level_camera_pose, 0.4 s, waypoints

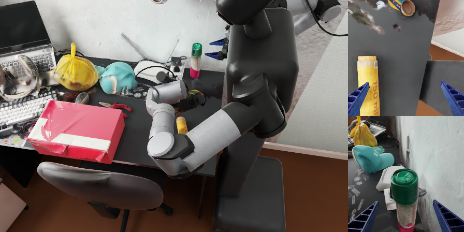R 170 894 1095, -91 26 34, 35 0 94, 79. L 72 943 758, 34 81 47, 90 -43 10, 103. Camera 1092, 0 79 61, 100 0 0
R542724524409526534535500594079 L518736440534581547590457510103

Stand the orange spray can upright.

L512743430524593528595472512103
